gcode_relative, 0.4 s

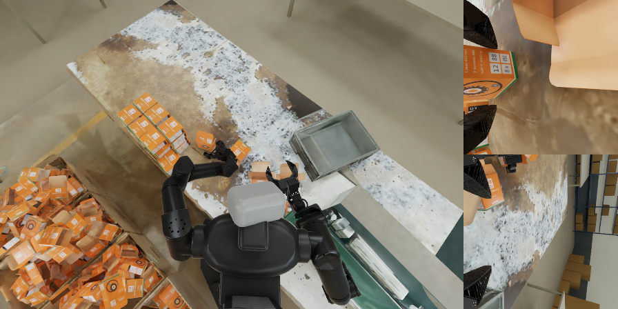R 387 -151 256, 91 28 -30, 32 -94 10, 92. L 557 222 27, 49 52 -70, -73 68 0, 82. Camera -9 51 1334, 37 2 -93, 4 -100 -1

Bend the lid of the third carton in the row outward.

T1 G91 G1 X0.0 Y0.0 Z0.0 A0.0 B0.0 C0.0 S92.0
T2 G91 G1 X-16.5 Y2.0 Z0.7 A0.0 B0.0 C0.0 S81.9
